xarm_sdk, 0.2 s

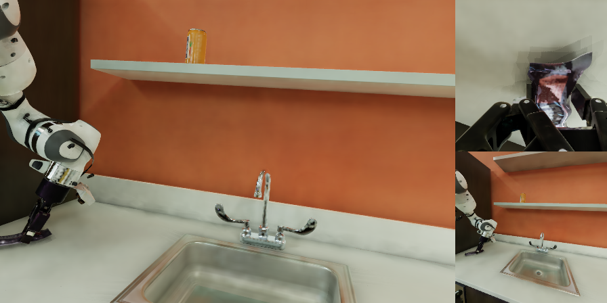R 514 355 13, -35 29 -89, -64 -77 0, 42. Camera -79 -378 402, 95 28 -15, 30 -95 7
arm.set_servo_cartesian([514.3, 355.4, 13.4, -180.0, 27.3, -39.9])
arm.set_gripper_position(424)

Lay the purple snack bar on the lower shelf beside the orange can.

arm.set_servo_cartesian([513.6, 353.9, 27.2, -179.8, 27.0, -39.7])
arm.set_gripper_position(11)
